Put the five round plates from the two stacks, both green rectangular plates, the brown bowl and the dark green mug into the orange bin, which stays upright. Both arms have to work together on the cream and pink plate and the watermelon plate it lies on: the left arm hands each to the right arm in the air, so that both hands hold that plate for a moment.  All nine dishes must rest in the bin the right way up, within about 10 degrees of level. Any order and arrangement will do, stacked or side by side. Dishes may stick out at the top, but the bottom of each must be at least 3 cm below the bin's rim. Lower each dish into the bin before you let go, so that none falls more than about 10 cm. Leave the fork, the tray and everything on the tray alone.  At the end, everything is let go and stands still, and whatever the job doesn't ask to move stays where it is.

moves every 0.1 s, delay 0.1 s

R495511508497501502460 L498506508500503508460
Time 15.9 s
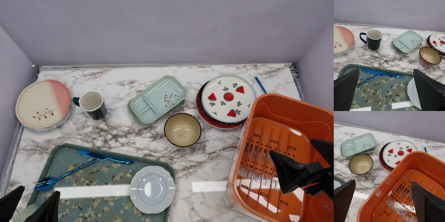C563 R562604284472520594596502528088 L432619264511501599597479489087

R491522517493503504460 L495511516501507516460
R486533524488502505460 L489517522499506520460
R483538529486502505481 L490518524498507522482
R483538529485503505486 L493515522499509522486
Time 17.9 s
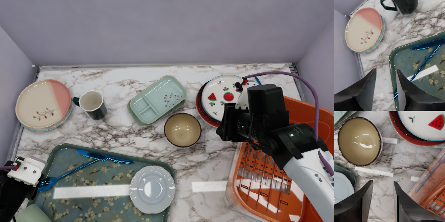C563 R540654313474580554596524511032 L410649287511539591582548470032

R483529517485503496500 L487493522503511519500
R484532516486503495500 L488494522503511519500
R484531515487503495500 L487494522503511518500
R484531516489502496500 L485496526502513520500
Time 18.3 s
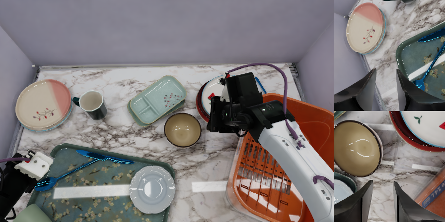C563 R534664319477588542597522507032 L406654292512546588572557460032

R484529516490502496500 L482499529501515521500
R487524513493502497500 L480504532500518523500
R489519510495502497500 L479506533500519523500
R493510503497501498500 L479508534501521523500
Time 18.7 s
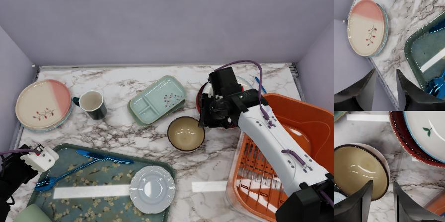C563 R530674325479591535598521504032 L400660299514555582554565447032

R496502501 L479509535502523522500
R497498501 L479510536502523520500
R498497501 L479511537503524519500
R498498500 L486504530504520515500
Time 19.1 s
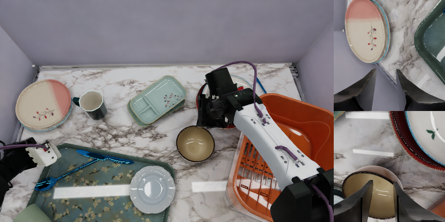C563 R530675325479592534598520504032 L393668308518562577531570436032

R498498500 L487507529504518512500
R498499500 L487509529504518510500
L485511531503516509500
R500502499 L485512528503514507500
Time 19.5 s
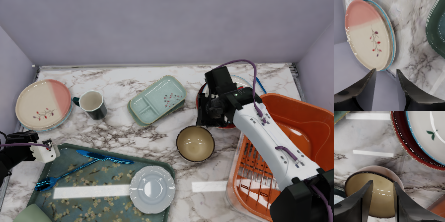C563 R529673325480592534598520504032 L387674316522564573513573432032

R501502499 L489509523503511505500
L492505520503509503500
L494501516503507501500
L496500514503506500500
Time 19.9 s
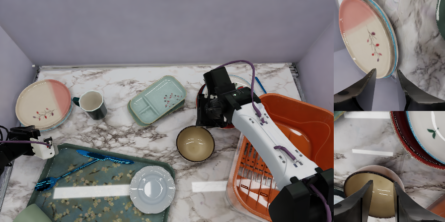C563 R529674325481592533598519503032 L384679322524566571504573431032

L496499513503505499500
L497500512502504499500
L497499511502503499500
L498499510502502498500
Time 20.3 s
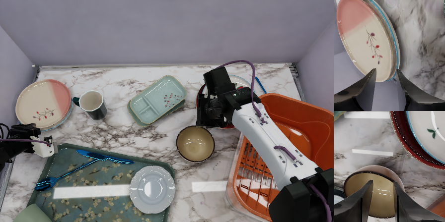C563 R529674325481592533598519503032 L383682324525566571502573431032

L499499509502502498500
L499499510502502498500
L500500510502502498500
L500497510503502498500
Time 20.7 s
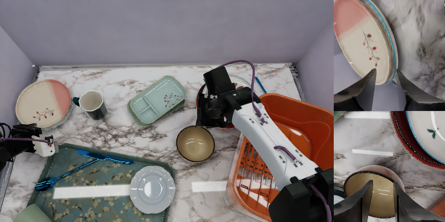C563 R529674325481592533598519503032 L382684325525567570502572430032

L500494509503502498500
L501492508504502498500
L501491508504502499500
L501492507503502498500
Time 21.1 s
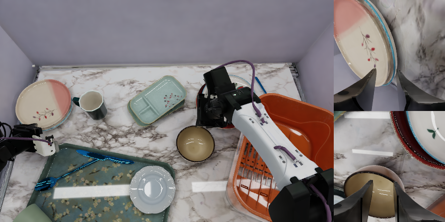C563 R529674325481592533598519503032 L382684325525567570502572430032

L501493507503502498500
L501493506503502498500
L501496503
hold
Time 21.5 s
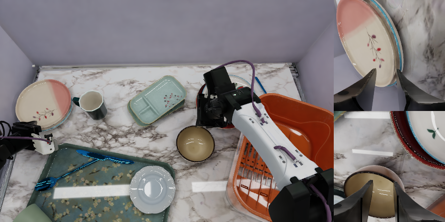C563 R529674325481592533598519503032 L383682327527565571502574432032

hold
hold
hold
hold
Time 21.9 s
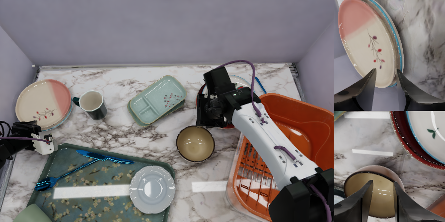C563 R529674325481592533598519504032 L383682327528564571502574433032

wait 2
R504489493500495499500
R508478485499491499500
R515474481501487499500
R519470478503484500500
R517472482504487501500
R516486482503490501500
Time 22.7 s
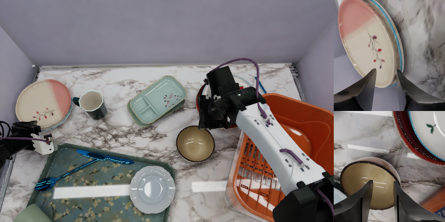C563 R533669321478592533597518514032 L383682327528564571502574433032

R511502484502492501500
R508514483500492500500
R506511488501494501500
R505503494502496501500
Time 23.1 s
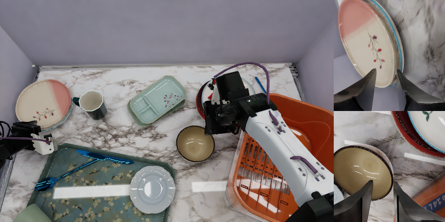C563 R536673316478593530597517519032 L383682327528564571502574433032

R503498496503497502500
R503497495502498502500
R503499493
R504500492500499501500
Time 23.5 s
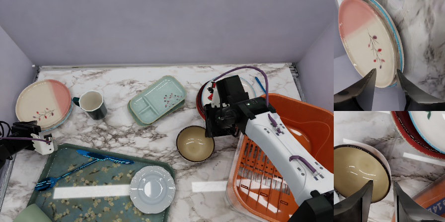C563 R536674316477593530596517520032 L383682327528564571502574433032

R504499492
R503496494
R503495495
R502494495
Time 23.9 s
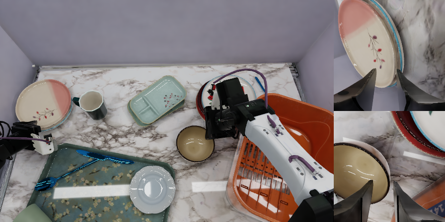C563 R536676315478593529597517520032 L383682327528564571502574433032

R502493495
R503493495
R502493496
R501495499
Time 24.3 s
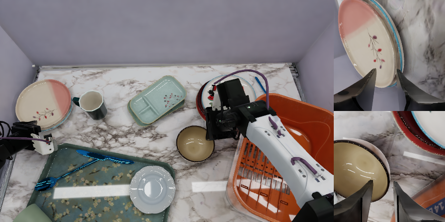C563 R537674314477593530596517520032 L383682327528564571502574433032

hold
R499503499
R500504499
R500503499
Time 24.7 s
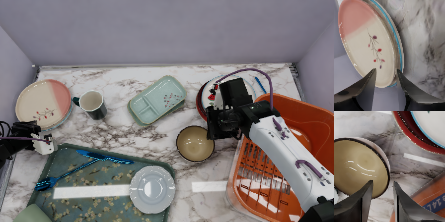C563 R537673314476592531596518521032 L383682327528564571502574433032

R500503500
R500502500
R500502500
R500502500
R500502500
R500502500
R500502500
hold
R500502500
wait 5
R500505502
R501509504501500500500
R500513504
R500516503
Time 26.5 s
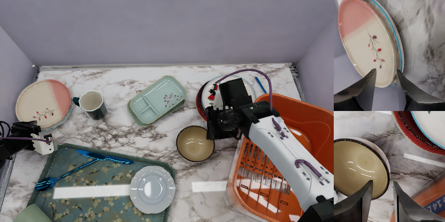C563 R537675315476592531596518521032 L382682327528564571502574433032

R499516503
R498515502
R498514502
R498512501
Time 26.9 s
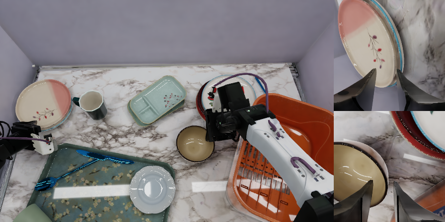C563 R537679315476592531596518521032 L382682327528564571502574433032

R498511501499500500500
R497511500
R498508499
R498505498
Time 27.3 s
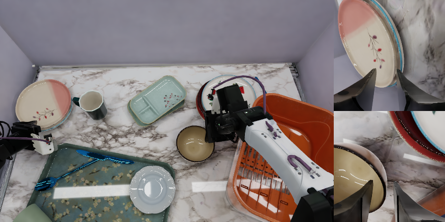C563 R537682315476592530596518521032 L382682327528564571502574433032

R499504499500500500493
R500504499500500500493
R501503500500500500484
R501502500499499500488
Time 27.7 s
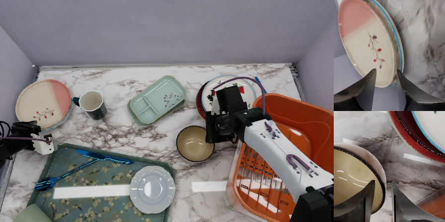C563 R537683315476592530596518521023 L382682327528564571502574433032

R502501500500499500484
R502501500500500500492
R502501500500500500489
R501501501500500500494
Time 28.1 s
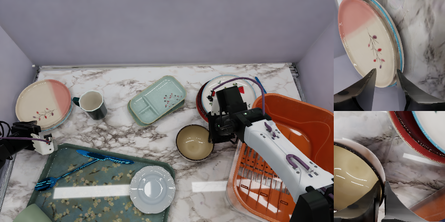C563 R537683314476592530596518522007 L382682327528564571502574433032

R501501500499500500494
R501500499499500500495
R500496497498501500495
R498491496
R493483495497502500495
R487476493497502500495
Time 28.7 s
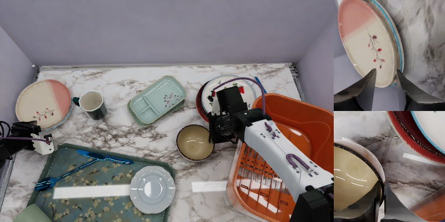C563 R538683314477593529596517521006 L382682327528564571502574433032

R480467495
R473461499
R471461502502500502495
R475464504503500502495
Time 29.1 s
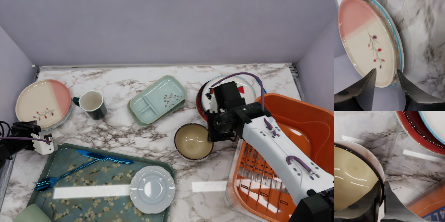C563 R533675314477593528596517521006 L382682327528564571502574433032

R485476502
R492484500
R495490499
R494490500
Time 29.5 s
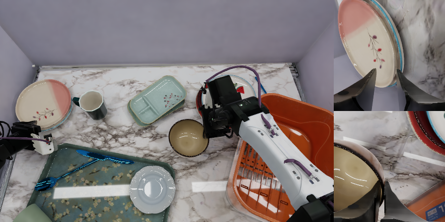C563 R531672314477593529596517522006 L382682327528564571502574433032

R493489501
R493489502502501502495
R493489502502501502495
R494491502
